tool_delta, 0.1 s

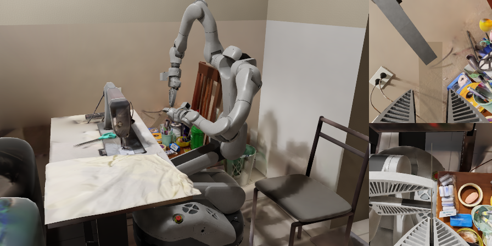R -84 624 2051, -10 95 -29, -45 22 87, 2. L -113 667 2011, -44 21 87, 65 74 15, 48. Camera 974, 0 34 94, 100 0 0

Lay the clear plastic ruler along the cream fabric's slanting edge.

R500500500500500500498 L500499500500500500491
